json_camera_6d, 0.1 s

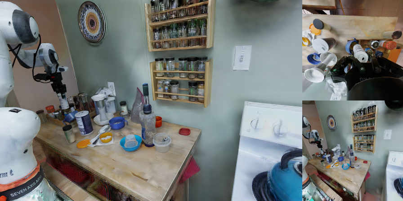R -618 -25 1050, 7 93 36, -85 -13 51, 49. Camera 519, -9 -93 -35
{"arm": {"position": [-0.618, -0.025, 1.050], "rotation": [-0.519, 0.347, -0.781, -0.852, -0.133, 0.507], "gripper": 0.049}}

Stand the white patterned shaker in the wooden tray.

{"arm": {"position": [-0.661, -0.025, 1.080], "rotation": [-0.542, 0.337, -0.770, -0.835, -0.117, 0.537], "gripper": 0.009}}
